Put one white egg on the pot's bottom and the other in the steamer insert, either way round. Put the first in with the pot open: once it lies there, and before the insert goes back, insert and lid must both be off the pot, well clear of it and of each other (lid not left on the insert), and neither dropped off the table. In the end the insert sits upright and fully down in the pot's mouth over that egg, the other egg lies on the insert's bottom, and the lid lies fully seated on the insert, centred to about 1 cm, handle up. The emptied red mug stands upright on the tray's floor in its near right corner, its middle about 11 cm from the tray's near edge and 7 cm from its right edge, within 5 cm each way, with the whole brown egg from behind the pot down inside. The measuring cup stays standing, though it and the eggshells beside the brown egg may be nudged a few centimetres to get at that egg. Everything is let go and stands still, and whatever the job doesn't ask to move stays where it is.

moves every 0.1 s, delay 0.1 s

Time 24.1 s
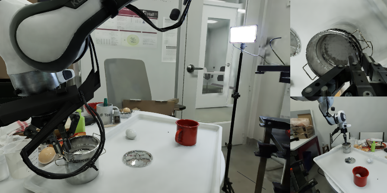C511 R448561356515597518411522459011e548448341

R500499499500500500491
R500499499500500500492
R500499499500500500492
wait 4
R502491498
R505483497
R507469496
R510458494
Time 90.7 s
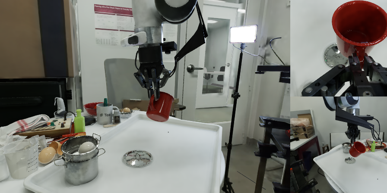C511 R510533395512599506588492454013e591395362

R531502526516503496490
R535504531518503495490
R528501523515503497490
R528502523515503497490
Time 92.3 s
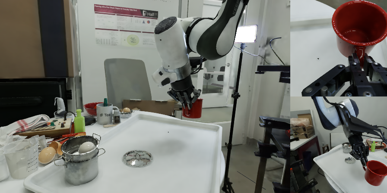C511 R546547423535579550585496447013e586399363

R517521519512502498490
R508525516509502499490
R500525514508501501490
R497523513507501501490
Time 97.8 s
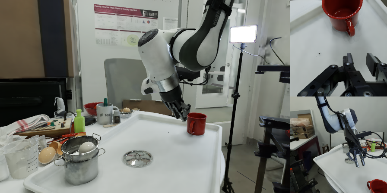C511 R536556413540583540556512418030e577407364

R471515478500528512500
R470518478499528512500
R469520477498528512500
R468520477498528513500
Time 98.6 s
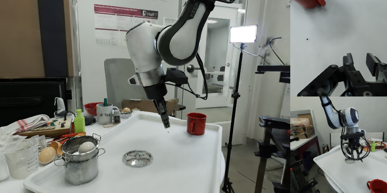C511 R520559402531593519507517402030e576409366

R468520475498528512500
R469520475497528512500
R469519475497528512500
R469519475497528512500
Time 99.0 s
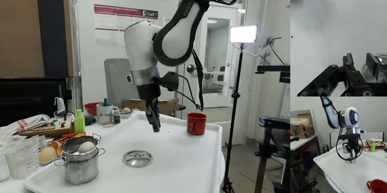C511 R511561396521597510480515403030e575411366

R471519476497527511500
R474518476497525510500
R479518479497522508500
R483517480497519506500
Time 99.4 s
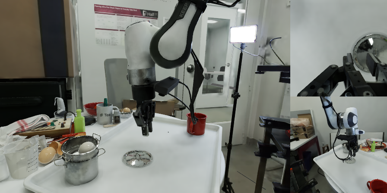C511 R502562391510599504457508410030e574412367

R487516482497516504500
R490515482498514503500
R491514483498512502500
R493514484498511502500
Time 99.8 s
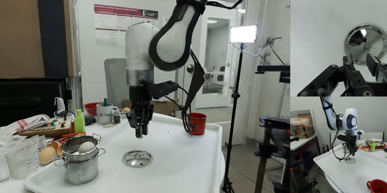C511 R498563388503600502446504416030e573413367

R493514484498510502500
R494514484498510502500
R495515485498509501500
R498514487499508499500
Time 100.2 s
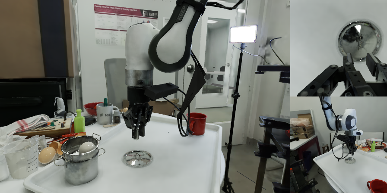C511 R495564386499600501440500420030e572414367

R500514489499506498500
R501513490499505498500
R501513492499504498500
R502513492499504498500
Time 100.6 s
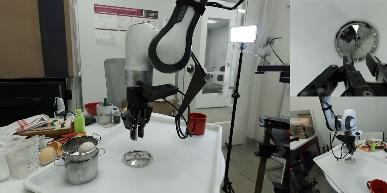C511 R495564385499600501438500421030e572414366

R502513492499504498500
R501512493499503498500
R500509496
R498504500
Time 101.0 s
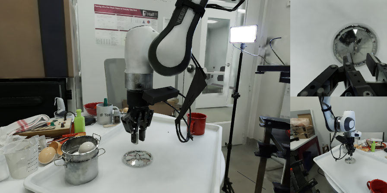C511 R496567383500600500436500423030e571415366

R497501503
R498499503
R499499502
hold
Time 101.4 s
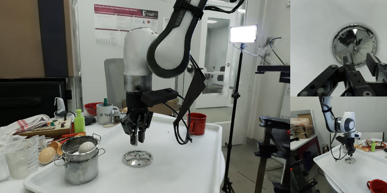C511 R495567383500600500435500424030e570416366

hold
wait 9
R501506499
R501513499
R501519499
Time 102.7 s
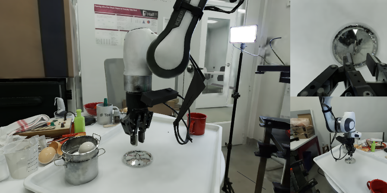C511 R495568383501600500435500424030e570417366

R499522500
R497521502
R495518504
R495515504502500503500
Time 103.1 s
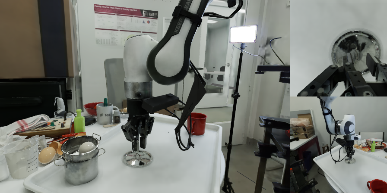C511 R497573382503600498436500424030e568420367

R495511504502500503500
R495510504502500503500
R496510504
R496510504
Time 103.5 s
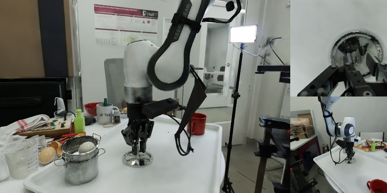C511 R497576382502600499436500423030e566422367

R496509504
R496507504
R495505504
R495503504
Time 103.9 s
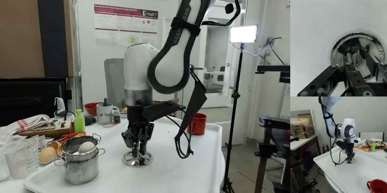C511 R497578382502600499436500423030e566423367

R496502504
R496502504
R497502504
R498502503
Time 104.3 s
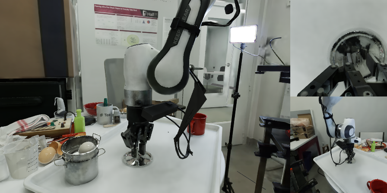C511 R496578382501600499436500423030e566424367

R499502502
R499501500
hold
hold
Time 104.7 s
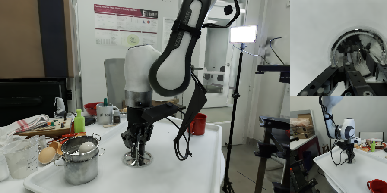C511 R495579383500600500436500424030e565424367

R500499500500500499470
R500499501500500499470
R501499501500500499473
R501499500500500499483
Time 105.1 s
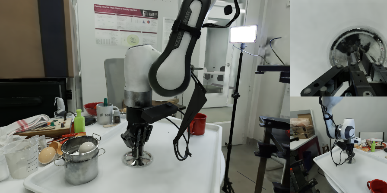C511 R495579383499600500435500424012e565424367

R502500500500500499493
hold
hold
hold
hold
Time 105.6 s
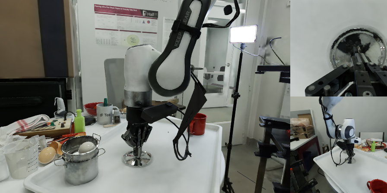C511 R495579383500600500435500424003e565424367

hold
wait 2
R501491500
R501482500
R499465498500501500498
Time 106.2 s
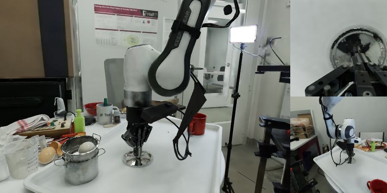C511 R495579383500600500436501424003e565424366

R496448497500502501498
R489432489500507502498
R484421481500512502498
R478420473501516503498
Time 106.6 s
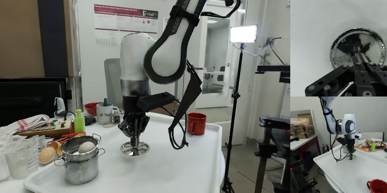C511 R492568384500600502433501426003e568418364

R473423468501518503498
R470443465501517503498
R468461465500516502498
R466476468500515502498
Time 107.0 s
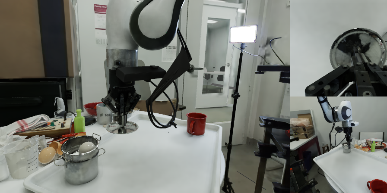C511 R482548376498600505422501438003e571408356

R474488480500511502498
R471494482500510502498
R468499482500510502498
R464502481500511502498
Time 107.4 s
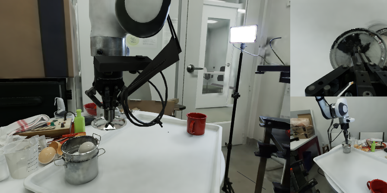C511 R475543368497600507415501447003e569407350

R467503482499509502498
R470506484499508502498
R474508488499507502498
R477508491499506501498
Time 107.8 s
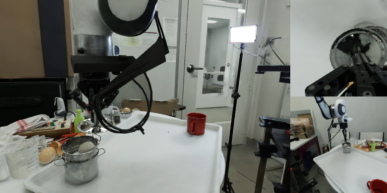C511 R467543363496600508411501454003e565411347

R479508491499505501498
R482507492499505501498
R485505494499504501498
R488506495499503501498
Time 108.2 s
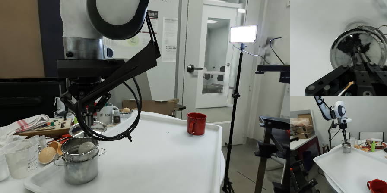C511 R463545360496599509409501458003e563414345

R489506495499503501498
R489508495498503501498
R489508494498503501498
R491507495498503501498
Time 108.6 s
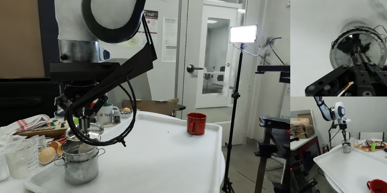C511 R461546359496599510408500461003e561416344

R492505497
R494503498
R495501498
R495501498
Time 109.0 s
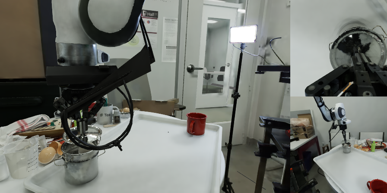C511 R460548359496599510408500462003e560417344

R496500497
R496501498
R498501498
hold
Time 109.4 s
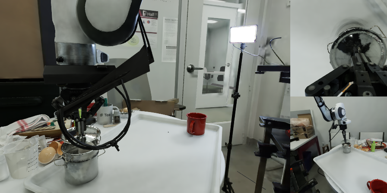C511 R459548358496600509407499464003e560418344

hold
hold
hold
hold
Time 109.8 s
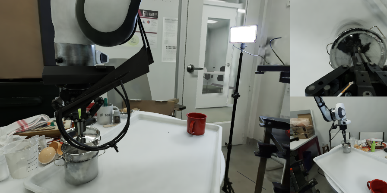C511 R459548358496600509407499464003e560418344

R499504501
R499510502499499500498
R499509502
R498512502
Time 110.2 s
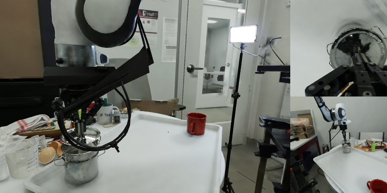C511 R459549358496600508407499463003e559418344

R497512502
R497511501
R496511501
R496508501
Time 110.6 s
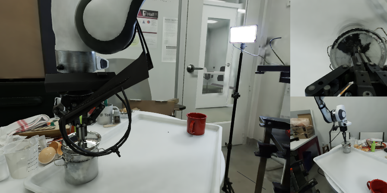C511 R459552359497600508407500463003e558420344

R496508501
R496509502
R496508501
R496508501
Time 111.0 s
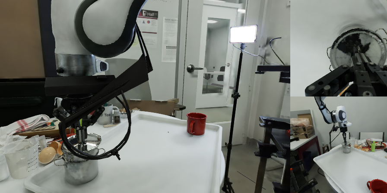C511 R459554359497600508407501463003e558422345

R496508501
R496508501
R496508501
R497508501
R497508501
R498507501
R499507501
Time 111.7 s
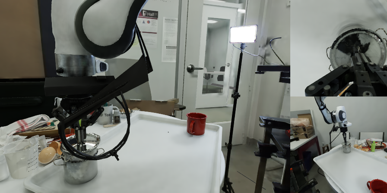C511 R458554359496600508407500463003e557422345

R500507501
R500507501
R500507500
R500507500
R500507501
R500507501
R500507501
R500507501
R500507501
R501498500
R501490499
R503479500499499501498
R506469501
R515467510498497500498
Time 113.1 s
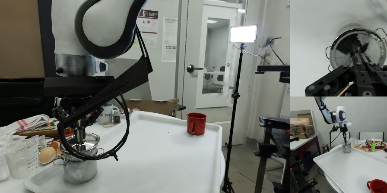C511 R457553359495600508407499462003e558422345

R525467518498495499498
R538473526497493498498
R546478530497492497498
R546481527496492498498
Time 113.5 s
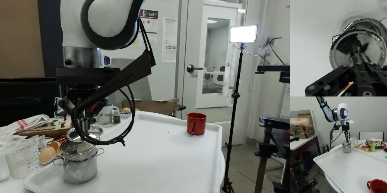C511 R460549366495600507409499458003e560418348

R546482526496491498498
R545482524496491499498
R540484518496491499498
R535485513497493499498
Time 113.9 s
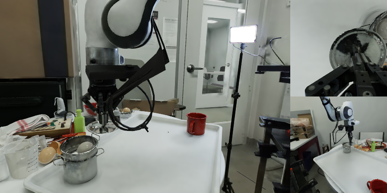C511 R470549377497600504413499450003e565414354

R528495506497493499498
R523505501497493499498
R520518499497492499498
R517528500496491499498
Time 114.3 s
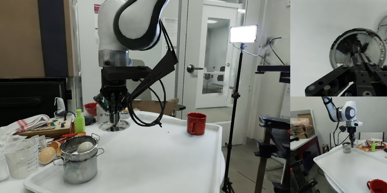C511 R477551383498600502417500444003e567413358

R514533502496492499498
R512537504496492500498
R509535505497492500498
R505531504497493500498
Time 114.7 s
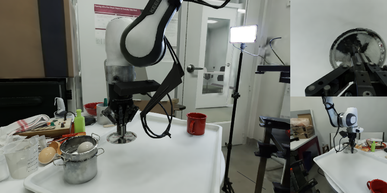C511 R482563384500600499422500438003e566418361

R501519502498495500498
R498514501499496500498
R496509500499497501498
R496507500
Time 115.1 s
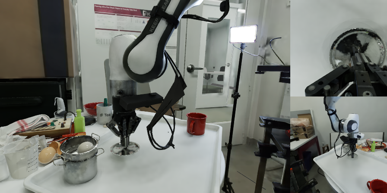C511 R484572385501600497424499434003e563425364

R497506500
R498505500
R498501500
R498500500
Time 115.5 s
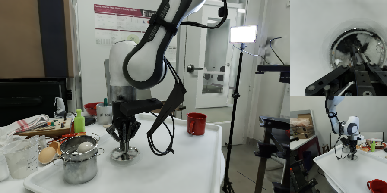C511 R484576385501600496425498434003e562428365

R498500501
R498501501
R498501501
R498499501
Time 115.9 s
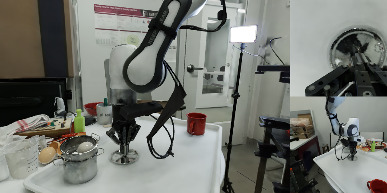C511 R484578385501600496425498434003e561430365

R499498501
R499498501
R499498501
R499497501
R500498501
R500497500
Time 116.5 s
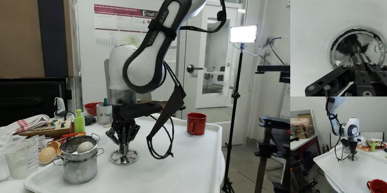C511 R484579385501600497425498433003e561430365

R500497499
R500497499
R500497499
R500497498
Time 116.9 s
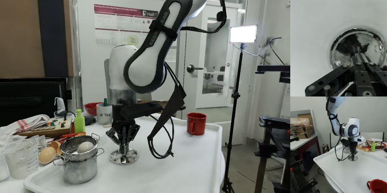C511 R484579386500600497426498432003e562430366

R500497498
R500498498
R500498499
R501498500
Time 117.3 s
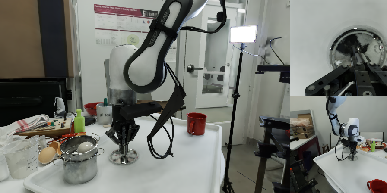C511 R483579385500600496426498433003e562430366

R501498500
R501498500
R501498500500500499528
R501498500500499499528
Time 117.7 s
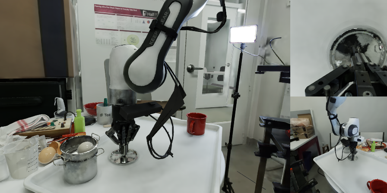C511 R483579385500600496426498433004e562430366

R501498500500499499525
R501498500500499499516
R501498500500500499506
R501498500
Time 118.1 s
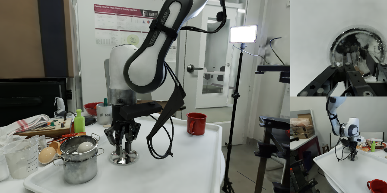C511 R483578385500600496426498433031e562430366

R502499500
hold
hold
hold
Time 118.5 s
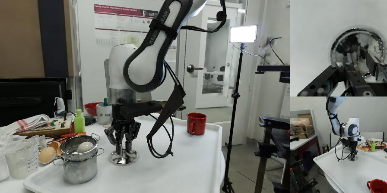C511 R483578386501600496426498433030e562430366

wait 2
R500491500
R500483500
R497464496503497499500
R495449492505495497500
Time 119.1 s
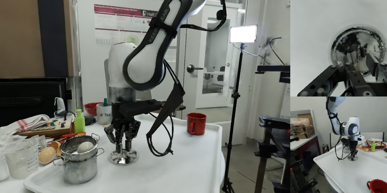C511 R483576386501600497426499433030e562428365

R493438486508491494518
R493432483510489492518
R494439484511490492516
R495448487511491493506
